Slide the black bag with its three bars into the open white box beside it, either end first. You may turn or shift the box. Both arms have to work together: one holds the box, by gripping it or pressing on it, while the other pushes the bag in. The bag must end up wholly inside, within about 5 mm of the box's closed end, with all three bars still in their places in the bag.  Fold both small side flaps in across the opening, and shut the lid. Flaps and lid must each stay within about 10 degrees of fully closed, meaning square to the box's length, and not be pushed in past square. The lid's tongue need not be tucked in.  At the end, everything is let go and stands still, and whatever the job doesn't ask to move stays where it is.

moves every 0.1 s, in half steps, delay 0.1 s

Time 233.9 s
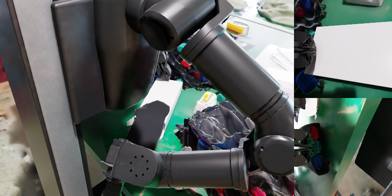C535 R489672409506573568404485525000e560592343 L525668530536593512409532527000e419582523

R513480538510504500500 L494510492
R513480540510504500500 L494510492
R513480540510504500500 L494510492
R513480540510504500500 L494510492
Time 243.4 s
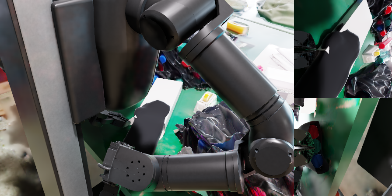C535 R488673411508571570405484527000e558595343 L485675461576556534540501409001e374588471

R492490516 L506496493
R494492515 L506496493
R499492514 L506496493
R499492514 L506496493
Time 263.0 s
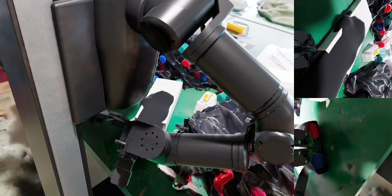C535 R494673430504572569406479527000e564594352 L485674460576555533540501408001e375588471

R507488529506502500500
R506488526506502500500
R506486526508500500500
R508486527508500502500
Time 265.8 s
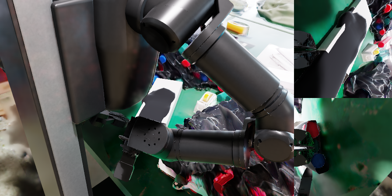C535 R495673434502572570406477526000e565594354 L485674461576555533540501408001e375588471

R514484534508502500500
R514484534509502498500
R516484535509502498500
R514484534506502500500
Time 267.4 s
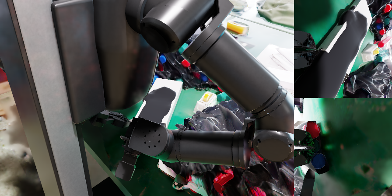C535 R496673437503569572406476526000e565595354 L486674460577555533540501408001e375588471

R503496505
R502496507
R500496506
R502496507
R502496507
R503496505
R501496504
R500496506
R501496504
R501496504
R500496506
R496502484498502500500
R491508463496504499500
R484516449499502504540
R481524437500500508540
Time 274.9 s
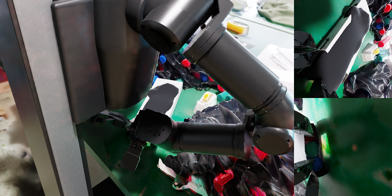C535 R499675445501571570408474528050e567595359 L486674460577555533539500408001e375588471

R497500495
R497500497
R497502497
hold
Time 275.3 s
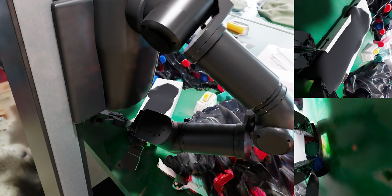C535 R499675445501571571408474528050e566595359 L486674460577555533539500408001e375588471

R500500502504500499500
R500500508511502499500
R503498513508502500500
R504496517
R507492522
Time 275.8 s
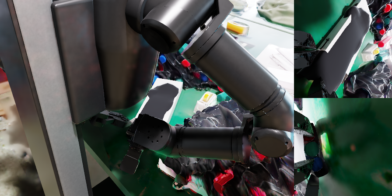C535 R499675445502568573408473528050e566596358 L485674460576555533539500408001e375588471

R507490529
R511488532
R512486534507500498500
R500500500500500500500
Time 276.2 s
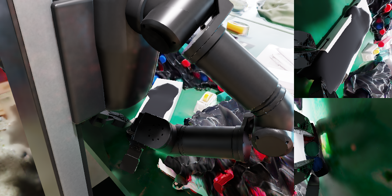C535 R499675445502569572408473528050e566596358 L485674460576555533540501408001e375588471

R500500500
R498506500
R497506497
R497504495
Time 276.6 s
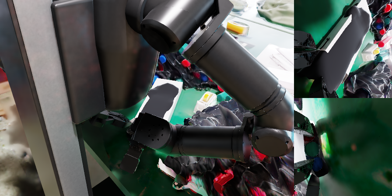C535 R499675445502568573408473528050e566596358 L485674460576555533539500408001e375588471

R497504495
R497504497
R494504484
R489504470500498498500
R488502464502500499460
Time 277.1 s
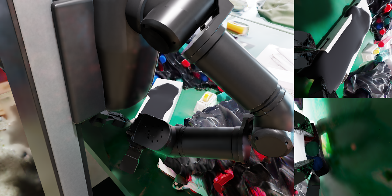C535 R498674444502567574408473527050e565596357 L485674460576555533539500408001e375588471

R489504462500500500460
R492506473498500501460
R496506484496500501477
R496506491498498500491
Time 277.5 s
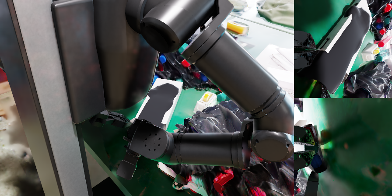C535 R497674441502566575408472528000e564596355 L485674460576555533539500408001e375588471

R498506491
R500506498
R504504507
R506500518
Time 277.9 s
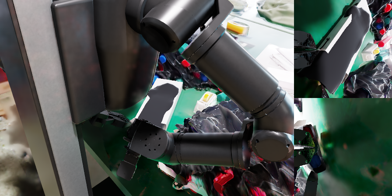C535 R498674441502567575408473527000e565595355 L485674460576555533539500408001e375588471

R504496524
R503494519
R504494517
R504494516
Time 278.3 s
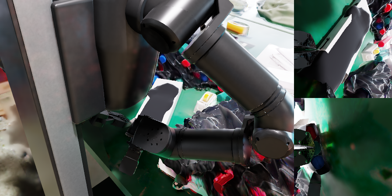C535 R499673444502567574408473527000e566595357 L485674460576555533539500408001e375588471

R505494520
R503494519
R505490522
R506488524
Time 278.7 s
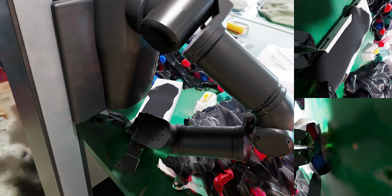C535 R499674445502568573408473527000e566595358 L485674460576555533539500408001e375588471

R508486527
R509486529
R512484528
R510484527
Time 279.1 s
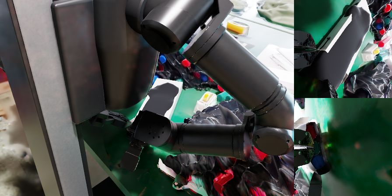C535 R499674446501569573408473527000e567595359 L485674460576555533539500408001e375588471

R512484528
R511484530
R511482532506502500500
R513482532506502500500
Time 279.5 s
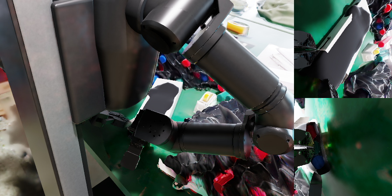C535 R499674447501569572408473527000e567595360 L485674460576555533540501408001e375588471

R513482532507502498500
R514482534507502498500
R514482534509502498500
R514482534509502498500
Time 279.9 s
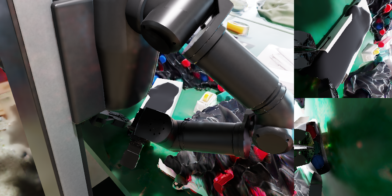C535 R499674447501570572408473528000e567595360 L485674460576555533540501408001e375588471

R514482534509502498500
R516482535509502498500
R516482535509502498500
R516482537509502498500
R516482537509502498500
R516482537509502498500
R517482537509502498500
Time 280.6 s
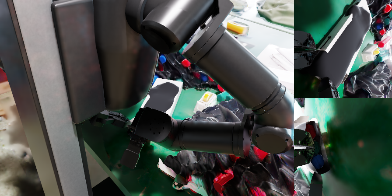C535 R499674448501570572408473528000e567596361 L485674460576555533540501408001e375588471

R517482537509502498500
R516482535509502498500
R510484525
R510484527
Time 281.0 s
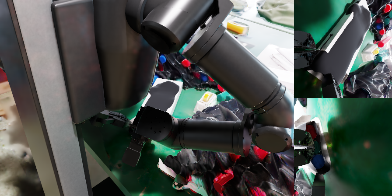C535 R500673450502569572408473528000e567596361 L485674460577555533540500408001e375588471

R510484527
R510484527
R511484530506500500500
R511484530506500500500
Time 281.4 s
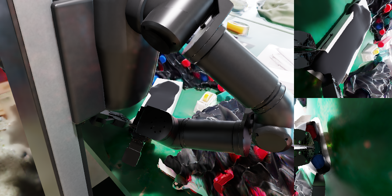C535 R500674450501569572408473527000e567596362 L485674460576555533540501408001e375588471

R513484530507502498500
R513482530507502498500
R513482532507502498500
R513482532507502498500
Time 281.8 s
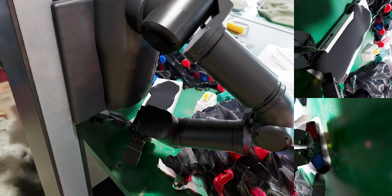C535 R500674450501570572408473528000e567596362 L485674460576555533540501408001e375588471

R513482532508502500500
R515482532508502500500
R515482532509502498500
R516482533509502498500
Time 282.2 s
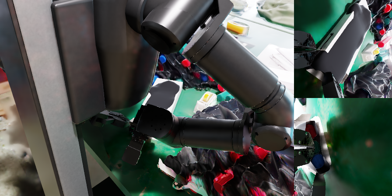C535 R500674451501570572408473528000e567596363 L485674460576555533540501408001e375588471

R516482535509502498500
R516482535507502498500
R516482535507502498500
R516482535509502498500
R518482535509502498500
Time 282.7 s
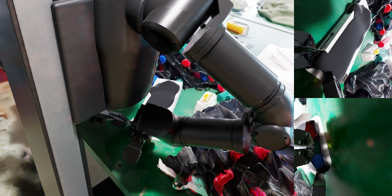C535 R500674451501570571408473527000e567596363 L485674460576555533540501408001e375588471

R518482535509502498500
R517480537509502498500
R517480537509502498500
R517484531509502498500
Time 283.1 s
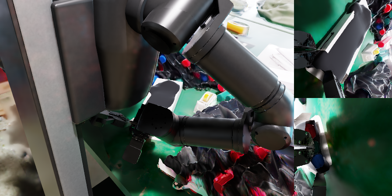C535 R500674452500570571408473527000e567596363 L485674460576555533540501408001e375588471

R514486526509502498500
R514488520509502498500
R500500500500500500500
R500500500500500500500
R501498502
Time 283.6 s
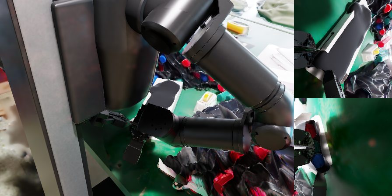C535 R500674452500570572408472527000e567596363 L485674460576555533540501408001e375588471

hold
hold
R503498505507502498500
R504498507511502497500
R505496512509502498500
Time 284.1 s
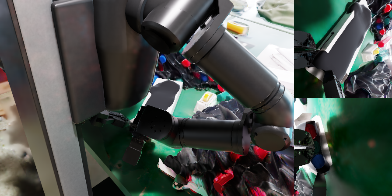C535 R500674452502567574408473527000e567596362 L485674460576555533540501408001e375588471

R508494516
R509492521
R511490523
R514488528506502500500
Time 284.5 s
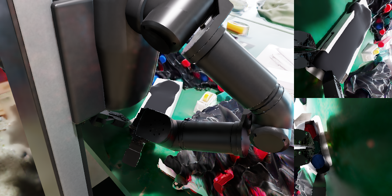C535 R500674452501567574408472527000e566596362 L485674460576555533540501408001e375588471

R515486531506502500500
R517486531507502498500
R513486524506502500500
R509488521506502500500
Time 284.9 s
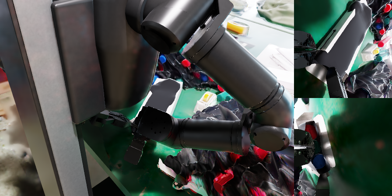C535 R501673454502566575408472527000e567596363 L486674460577555533539500408001e375588471

R511486523506502500500
R511486523506502500500
R512486526506502500500
R512486528508502500500
R514486528509502498500
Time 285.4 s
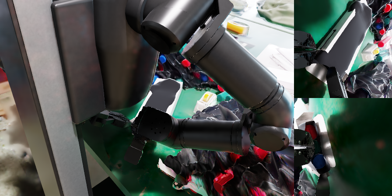C535 R502673455502565576408471527000e567596363 L485674460577555533539500408001e375588471

R512486526507502498500
R509486523506502500500
R511486523508502500500
R511486523508502500500
